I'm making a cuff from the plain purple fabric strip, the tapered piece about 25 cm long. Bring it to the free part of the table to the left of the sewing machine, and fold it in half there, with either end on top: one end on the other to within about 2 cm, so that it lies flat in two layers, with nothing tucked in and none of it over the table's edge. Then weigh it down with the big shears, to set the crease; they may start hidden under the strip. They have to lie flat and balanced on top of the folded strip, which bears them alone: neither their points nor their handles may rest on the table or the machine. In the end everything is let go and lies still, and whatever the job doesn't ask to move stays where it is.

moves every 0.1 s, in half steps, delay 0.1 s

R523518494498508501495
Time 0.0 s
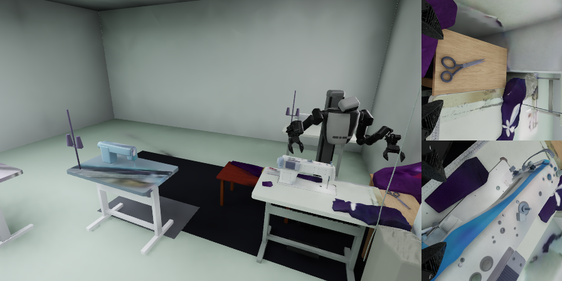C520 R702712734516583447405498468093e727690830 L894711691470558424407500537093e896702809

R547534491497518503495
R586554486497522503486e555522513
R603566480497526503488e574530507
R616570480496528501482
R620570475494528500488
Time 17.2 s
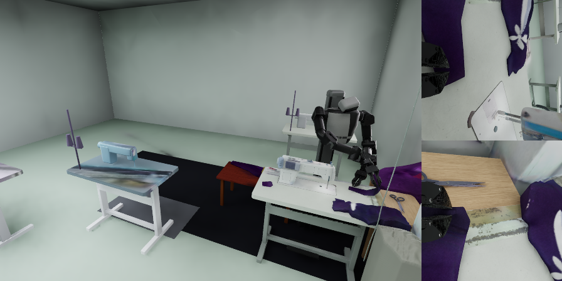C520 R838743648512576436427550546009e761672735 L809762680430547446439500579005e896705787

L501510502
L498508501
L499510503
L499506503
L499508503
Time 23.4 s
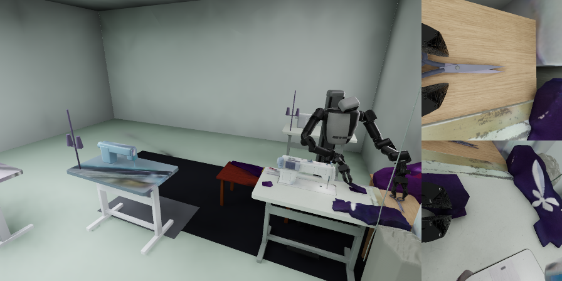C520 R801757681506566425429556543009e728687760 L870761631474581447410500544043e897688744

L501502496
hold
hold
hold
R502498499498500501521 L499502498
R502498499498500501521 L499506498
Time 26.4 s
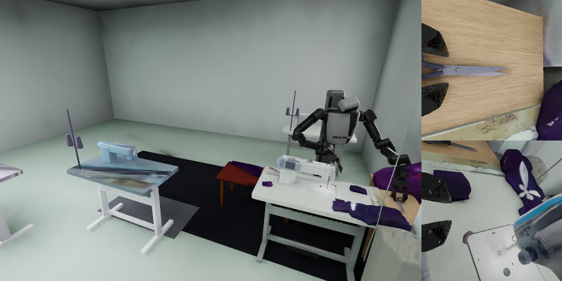C520 R787742703505565424429556543028e710680774 L871768630474581447410500544043e894687742

L500510500
L502512499
L500500500
L500500500
hold
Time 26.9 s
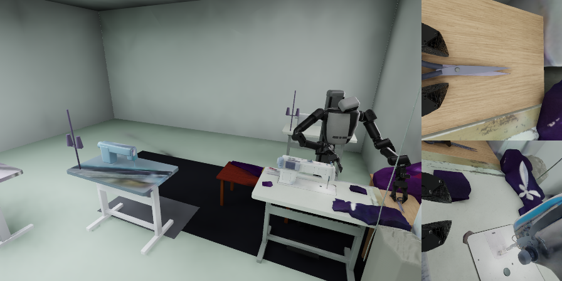C520 R787742703505565424429556543028e710680774 L870769630474581447410500544043e894687741

hold
L500500500498500501483
L500498500498500501483
L503498501500500500462
L504500501500500500470
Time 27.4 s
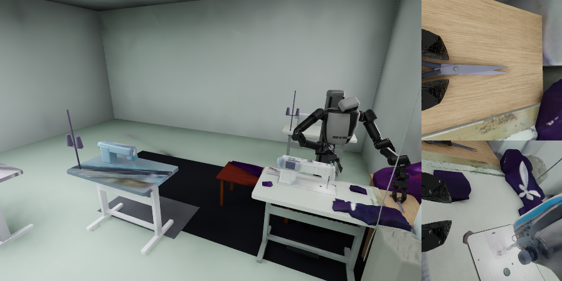C520 R787742703505565424429556543028e710680774 L870768629474580446410500544025e894687741

L503500501500500500481
L501502502500500500484
L501502502500500500484
L501500502500500500484
hold
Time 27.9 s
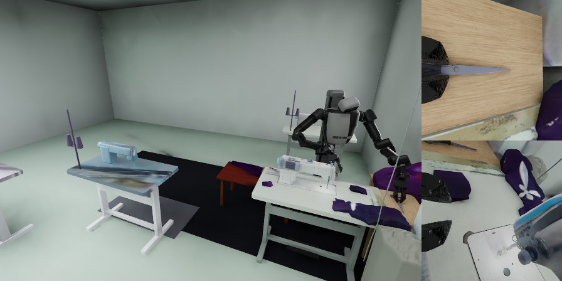C520 R787742703505565424429556543028e710680774 L870768629474580446410500544017e894687742

hold
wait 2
L500494500
L500488500
L496460499500504500490
L491432497500508500490
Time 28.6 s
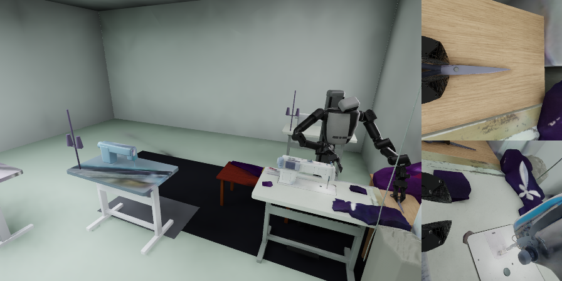C520 R787742703505565424429556543028e710680774 L871768631474581448410500544017e895687742

L470428504496522501490
L453440516496536501490
L440468535497546499490
L432484542497552497490
L427492547497554499490
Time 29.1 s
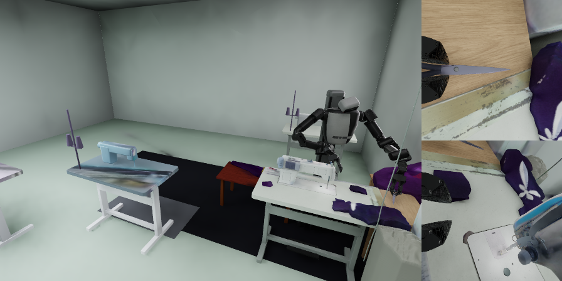C520 R787742703505565424429556543028e710680774 L860756637460581457426499567017e902685742

L430492549497554499490
L431490546497554499490
L429490547497554499490
L431492546499552498490
L432494548499552498490
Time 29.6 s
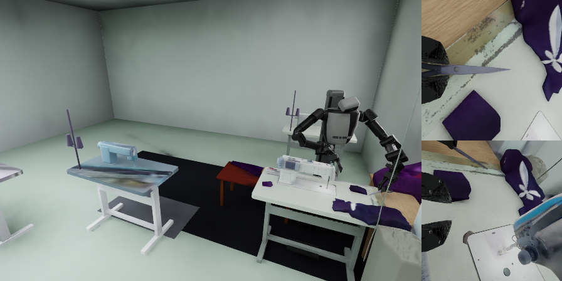C520 R787742703505565424429556543028e710680774 L842755651444581481467499594017e905681741

L429492547497552499490
L429494547497554499490
L432496544498544501490
L435500540500532500490
L439504539500522500490e467512496
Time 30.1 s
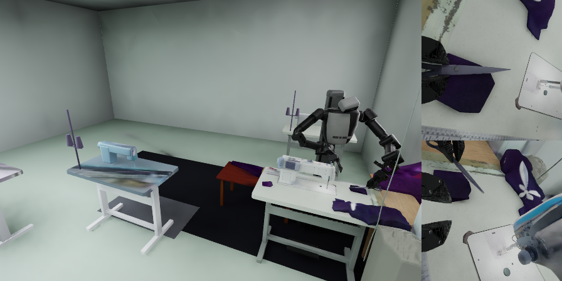C520 R787742703505565424429556543028e710680774 L825754664441581506509499600017e899679736

L441506537498518501490e469516502
L451502531499512503490
L465500520498508501490
L482498508
L491496503
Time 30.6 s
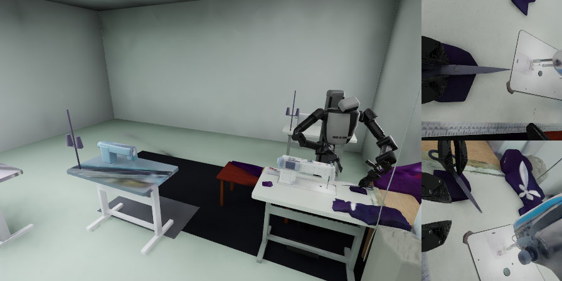C520 R787742703505565424429556543028e710680774 L814756671443581512520500598017e894682736

L497496499
L497496499
L497496499
L497496499
L497498499
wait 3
L497506499
L496516501
L499522503
L499524504
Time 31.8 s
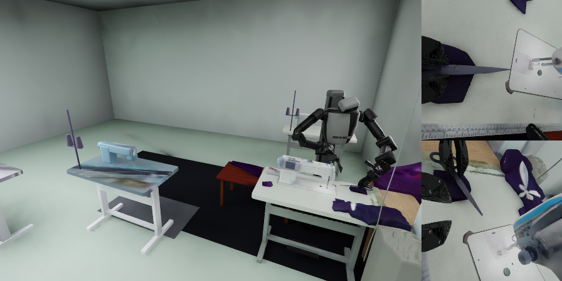C520 R787742703505565424429556543028e710680774 L813758671442581512521501598017e893682736

L501520502
L501514502
L501506502502500499517
L501504502502500499517
L501502502500500500515
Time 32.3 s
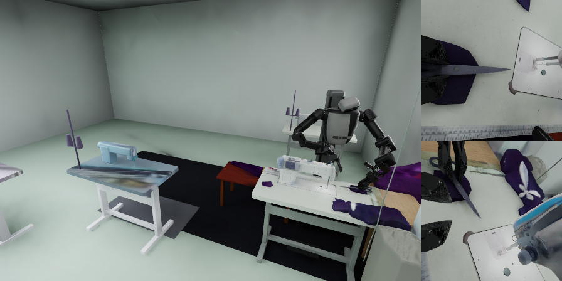C520 R787742703505565424429556543028e710680774 L813761671443581512521500598022e891682736

L501504504502500499507
L501504504
L503504501
hold
hold
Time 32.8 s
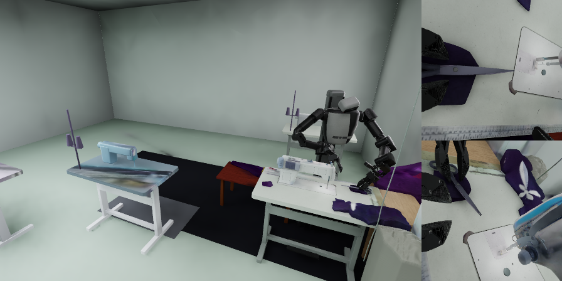C520 R787742703505565424429556543028e710680774 L813761671443581512521500598033e891682735

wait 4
L500494500
L500488500
L506458500
L514432497
L554426486
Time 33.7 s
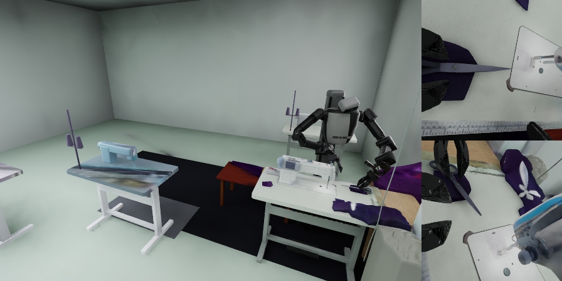C520 R787742703505565424429556543028e710680774 L814756672443581514521498598033e894681736

L590434480
L589456481
L559468487
L525484494
L509494495
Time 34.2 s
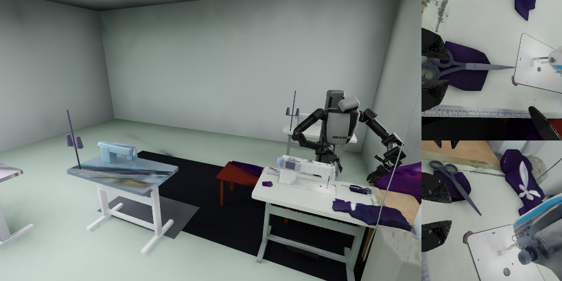C520 R787742703505565424429556543028e710680774 L830744670443581513521499598033e906677737

hold
hold
hold
hold
hold
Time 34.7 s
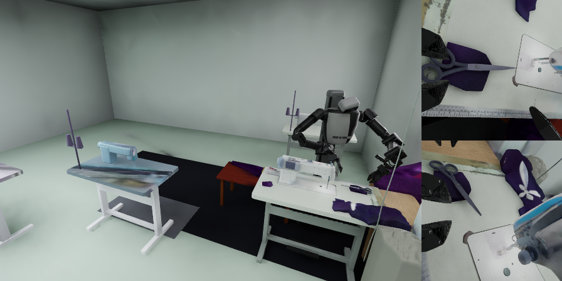C520 R787742703505565424429556543028e710680774 L830744669443581513521499598033e906677737

hold
hold
hold
hold
hold
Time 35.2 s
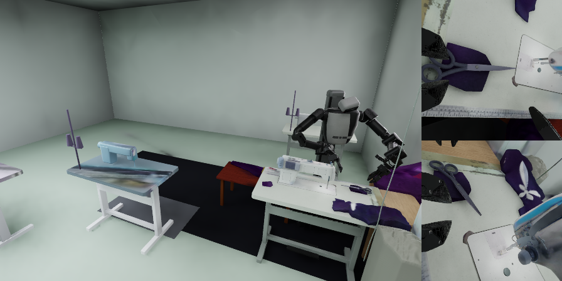C520 R787742703505565424429556543028e710680774 L830743669443581513521500598033e906677737

hold
hold
hold
hold
hold
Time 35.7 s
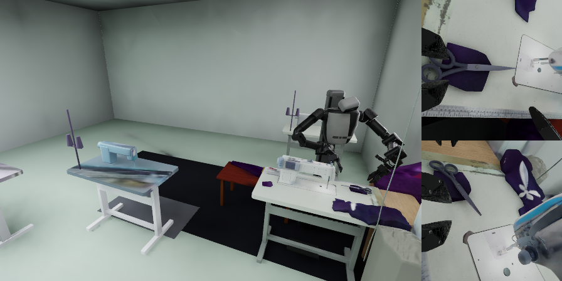C520 R787742703505565424429556543028e710680774 L830743669443581513521499598033e906677737

done
